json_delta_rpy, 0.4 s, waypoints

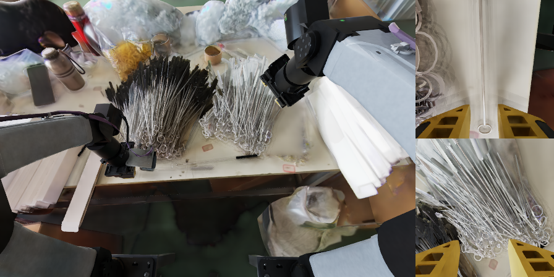R 423 -183 199, 48 4 -87, -70 -58 -41, 39. L 274 239 14, -1 -7 -100, -100 -2 1, 19. Camera 62 -23 570, 50 4 -87, 1 -100 -4

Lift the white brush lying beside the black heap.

{"right": {"position": {"x": 2.0, "y": 0.0, "z": 0.0}, "rotation": {"roll": -0.6, "pitch": -0.3, "yaw": 0.6}, "grip": 0.43}, "left": {"position": {"x": 0.0, "y": 0.0, "z": -2.0}, "rotation": {"roll": 0.3, "pitch": -0.1, "yaw": 0.0}, "grip": 0.20}}
